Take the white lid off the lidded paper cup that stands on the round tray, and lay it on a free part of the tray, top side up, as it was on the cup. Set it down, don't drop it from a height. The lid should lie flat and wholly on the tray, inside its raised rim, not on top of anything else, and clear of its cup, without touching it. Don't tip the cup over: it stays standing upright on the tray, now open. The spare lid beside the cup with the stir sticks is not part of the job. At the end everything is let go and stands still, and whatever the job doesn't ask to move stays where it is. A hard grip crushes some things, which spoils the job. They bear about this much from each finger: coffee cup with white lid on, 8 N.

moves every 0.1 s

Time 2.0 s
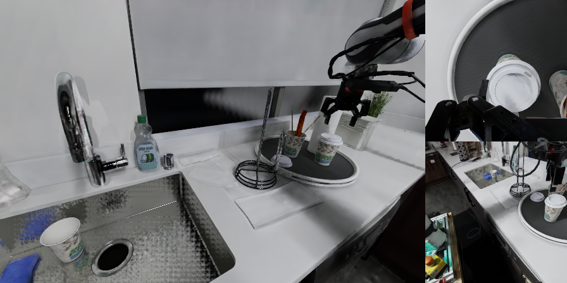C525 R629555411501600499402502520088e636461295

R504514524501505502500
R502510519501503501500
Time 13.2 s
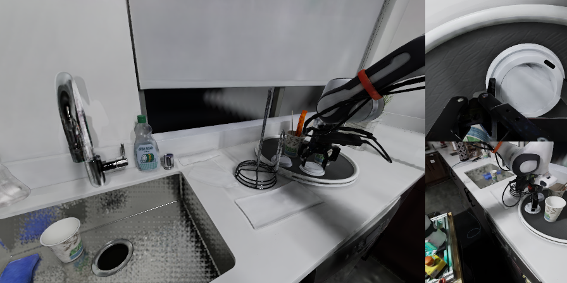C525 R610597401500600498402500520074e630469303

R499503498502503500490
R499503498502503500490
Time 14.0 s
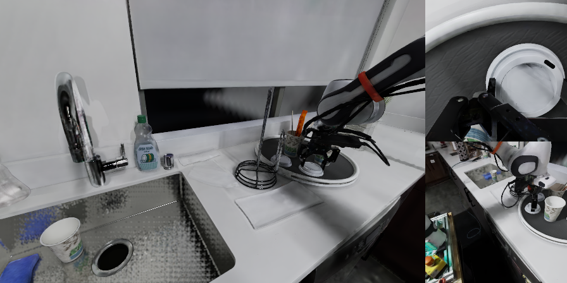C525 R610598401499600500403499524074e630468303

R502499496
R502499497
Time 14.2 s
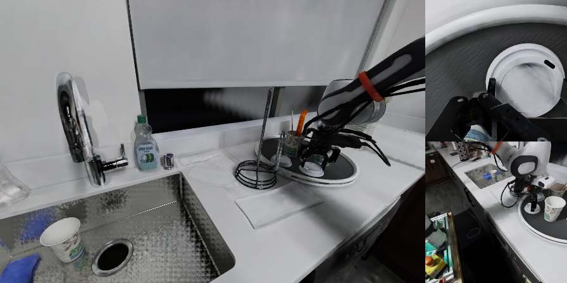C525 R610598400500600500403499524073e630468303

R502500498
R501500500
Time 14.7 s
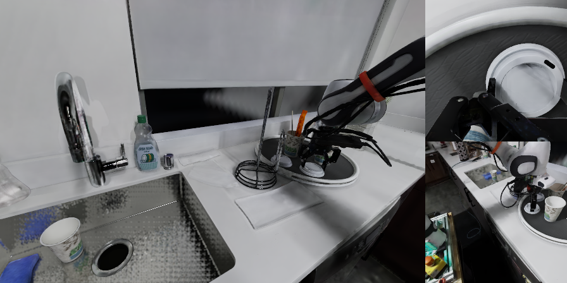C525 R610598400500600500403500524073e630468303

R501500501500500500515
R500500501500500500515
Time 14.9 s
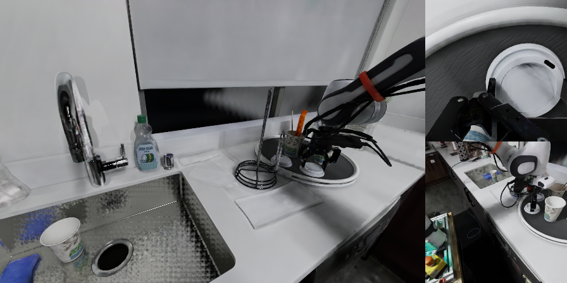C525 R610598400500600500403500524078e630468303

R500500501500500500515
R500499502500500500507
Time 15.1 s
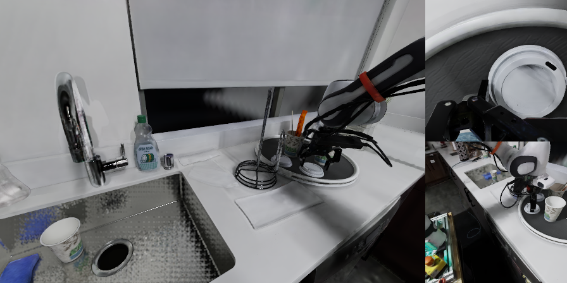C525 R610598400500600500403500523088e630468303

R499498502
R499498503
R499498503
R499498503
R500498503
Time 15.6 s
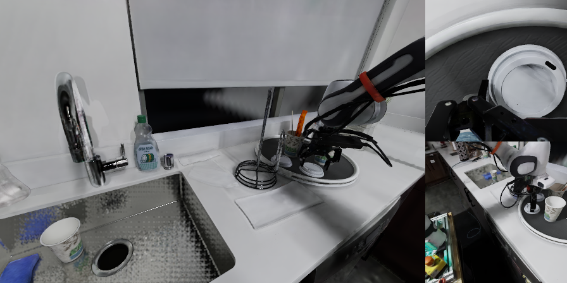C525 R610598400500600500403500523088e630468303

R500498502
hold
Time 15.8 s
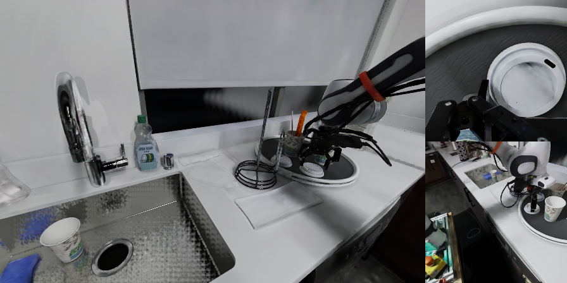C525 R610598400500600500403500523088e630468303

R500476500
R500452500
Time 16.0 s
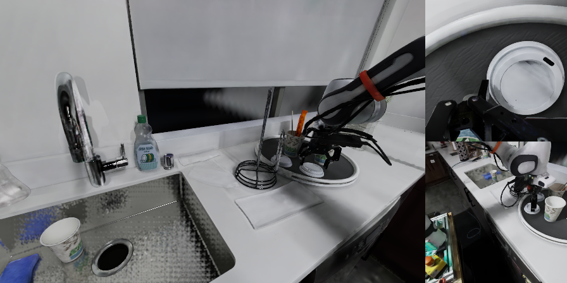C525 R610596401500600500403500523088e630467302

R500430499
R500417497
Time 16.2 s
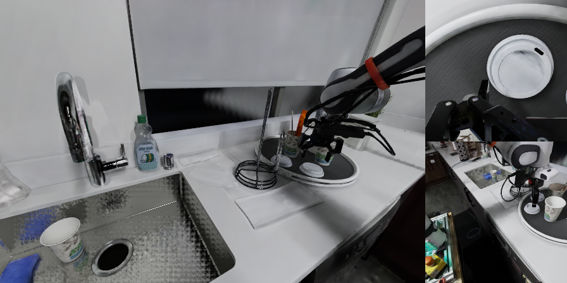C525 R610586402500600500403500523088e631464298

R501438495
R501464493
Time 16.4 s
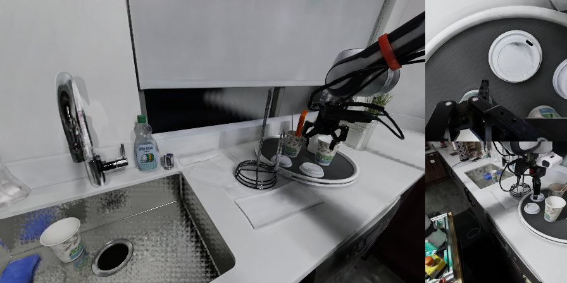C525 R610575402500600501403500523088e632461294

R501490493
R501504494
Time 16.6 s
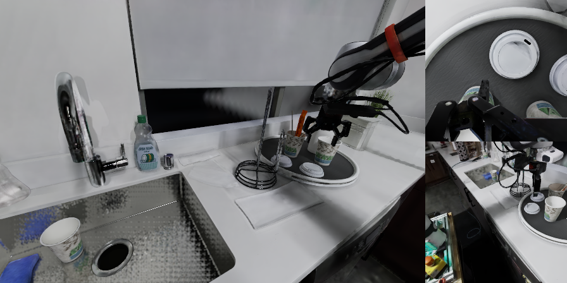C525 R610572401500600501403500523088e632460292

R501508495
R501507496
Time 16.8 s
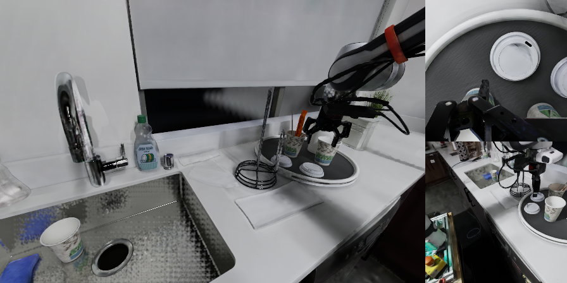C525 R610573401500600501403500523088e632460292

R500506498
R500503499
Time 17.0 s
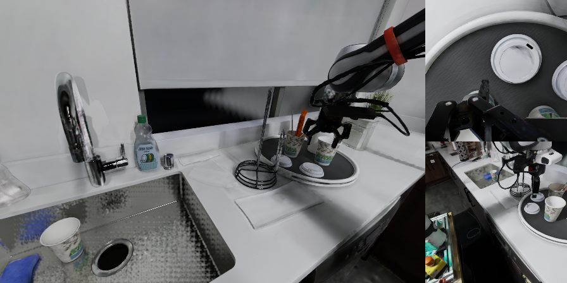C525 R610574400500600500403500523088e632460293

hold
hold
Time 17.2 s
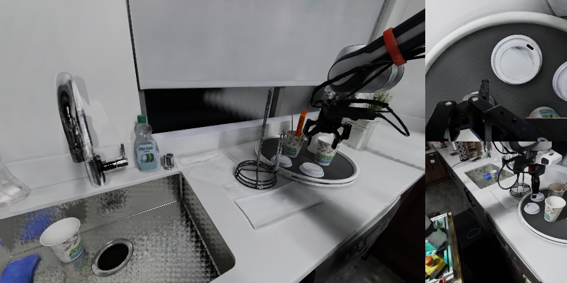C525 R610574400500600500403500523088e632460293

hold
hold
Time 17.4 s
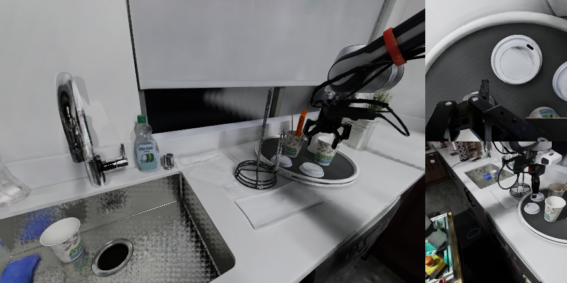C525 R610574400500600500403500523088e632460293

hold
hold
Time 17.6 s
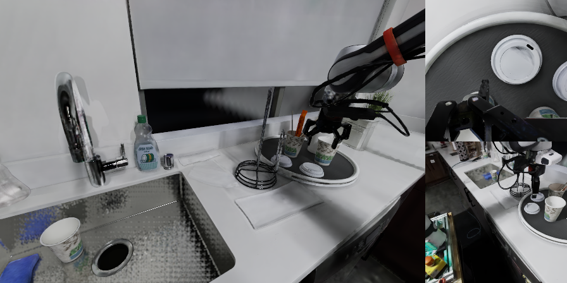C525 R610574400500600500403500523088e632460293

hold
hold
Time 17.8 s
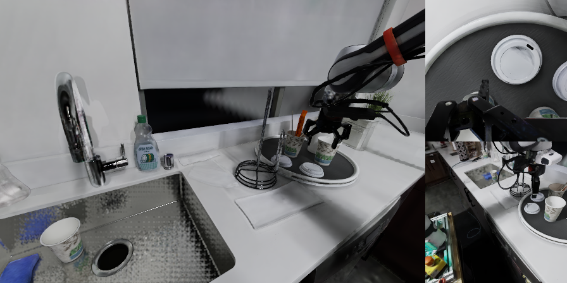C525 R610574400500600500403500523088e632460293

hold
hold
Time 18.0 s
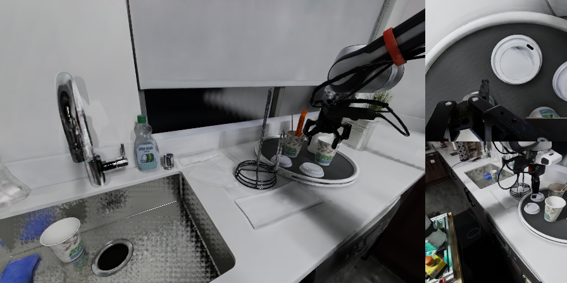C525 R610574400500600500403500523088e632460293

hold
hold
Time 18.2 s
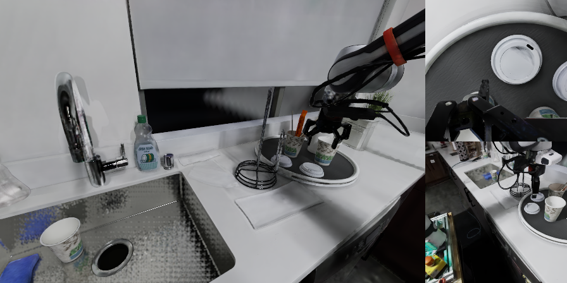C525 R610574400500600500403500523088e632460293

done
